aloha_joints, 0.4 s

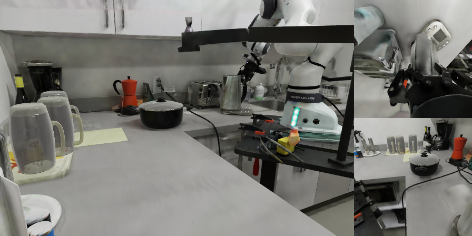R joints -58 43 -6 -83 37 111 -134, 409 -543 188, 37 37 -85, -78 62 -7, 72. Camera -43 1047 373, 50 -83 -26, -86 -51 0
[-1.021, 0.752, -0.097, -1.453, 0.651, 1.930, -2.331, 0.82]

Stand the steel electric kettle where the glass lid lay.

[-1.001, 0.751, -0.110, -1.450, 0.624, 1.916, -2.284, 0.36]
